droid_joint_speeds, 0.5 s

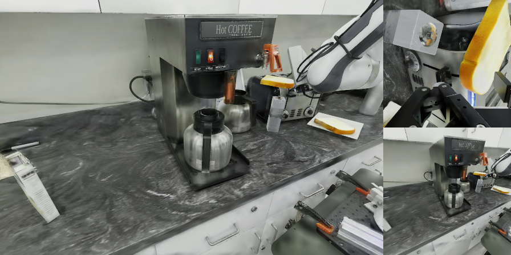R joints -40 -24 39 -168 24 196 90, 482 -115 208, 70 -33 -64, 59 -26 77, 58. Camera 43 632 424, 75 -45 -48, -52 -86 -2

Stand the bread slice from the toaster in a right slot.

[-0.05, 0.05, 0.06, 0.03, 0.05, 0.03, -0.05, 0.79]
